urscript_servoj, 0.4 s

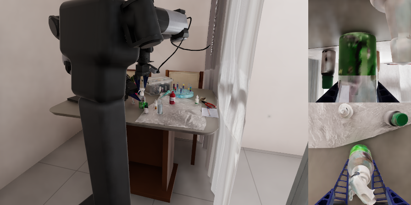R joints -100 -23 85 -87 90 -74 -97, 319 60 139, 1 -4 -100, -100 -7 0, 62. L joints -20 40 -25 -85 99 65 -3, 317 64 57, 0 -81 -58, 100 0 0, 42. Camera -519 -638 442, 76 55 -35, 59 -81 0
servoj([-1.7381, -0.4083, 1.4819, -1.5245, 1.5724, -1.2891, -1.6911]) # right
rq_move(102) # right
servoj([-0.3517, 0.6999, -0.4433, -1.4846, 1.7321, 1.1331, -0.0574]) # left
rq_move(152) # left

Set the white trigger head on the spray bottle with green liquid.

servoj([-1.7773, -0.3861, 1.5227, -1.4856, 1.5109, -1.2670, -2.3376]) # right
rq_move(99) # right
rq_move(255) # left
